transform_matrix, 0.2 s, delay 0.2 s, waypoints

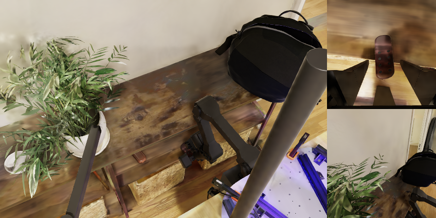R 312 30 -295, 52 4 -85, 8 -100 0, 74. Camera -234 492 1060, 51 -28 -81, -49 -87 -1
matrix: 0.849 0.075 0.523 0.312 0.062 -0.997 0.043 0.030 0.525 -0.004 -0.851 -0.295; gripper: 0.074

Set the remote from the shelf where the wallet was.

matrix: 0.847 0.079 0.526 0.317 0.065 -0.997 0.045 0.030 0.528 -0.004 -0.849 -0.299; gripper: 0.075
